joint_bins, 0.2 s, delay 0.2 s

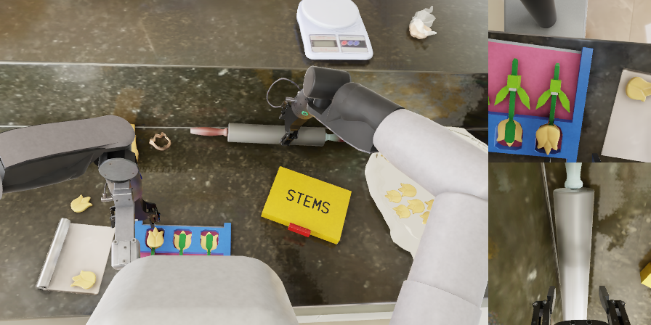R joints 110 28 -130 -63 -133 -21 -48, 620 -197 81, 34 15 -93, -94 8 -33, 57. L joints -119 37 129 -105 -7 -27 -64, 373 144 55, 0 0 -100, -10 99 0, 56. Camera -7 11 846, 56 -11 -82, -6 -99 9

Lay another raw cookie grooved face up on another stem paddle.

128 128 128 128 128 128 128 209 129 134 132 138 124 130 126 207
